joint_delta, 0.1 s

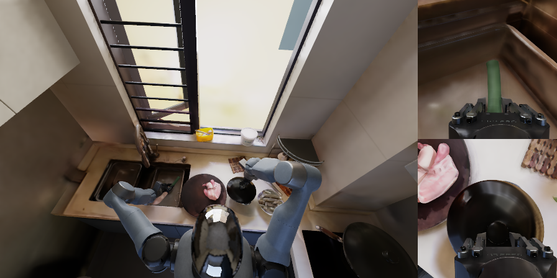R joints -101 -79 40 104 130 -31 -14, 447 -195 349, 3 3 -100, 64 -76 0, 41. L joints 160 39 -58 -73 -101 -23 7, 530 361 84, 62 -32 -71, -46 -89 0, 28. Camera -56 25 1433, 64 4 -76, 8 -100 2

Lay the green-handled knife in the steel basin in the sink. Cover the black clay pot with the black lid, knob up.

R501501500504502504507529 L500500501500500499500522
